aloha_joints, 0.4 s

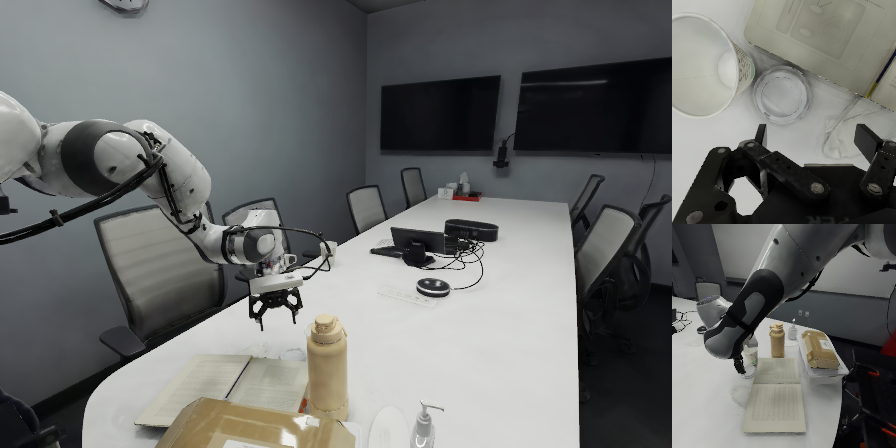R joints 10 61 -5 -77 -5 136 -38, 712 65 107, -2 -12 -99, -75 66 -6, 88. Camera 111 -532 638, 81 53 -26, 55 -84 -1
[0.177, 1.063, -0.084, -1.338, -0.087, 2.368, -0.668, 1.00]

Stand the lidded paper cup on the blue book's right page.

[0.125, 1.098, -0.062, -1.262, -0.076, 2.322, -0.969, 1.00]
